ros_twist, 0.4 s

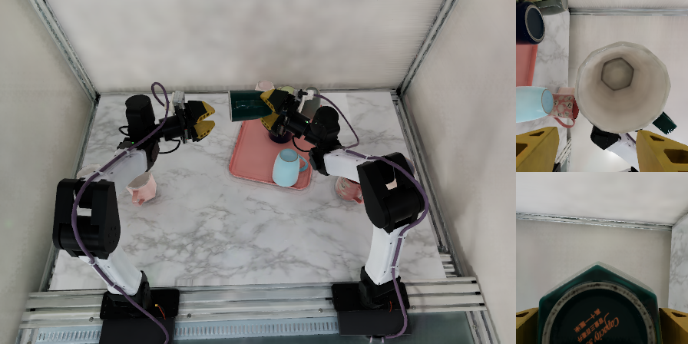R 462 -29 264, 53 84 12, 12 7 -99, 72. L 427 108 257, 37 -92 -10, 2 -10 99, 47. Camera -152 13 967, 50 -3 -87, -3 -100 1

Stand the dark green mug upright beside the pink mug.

right_twist: {linear: {x: 0.007, y: 0.005, z: -0.011}, angular: {x: -0.03, y: 0.01, z: 0.02}}
right_gripper: {position: 0.031}
left_twist: {linear: {x: 0.045, y: -0.073, z: -0.013}, angular: {x: -0.12, y: 0.09, z: 0.02}}
left_gripper: {position: 0.048}
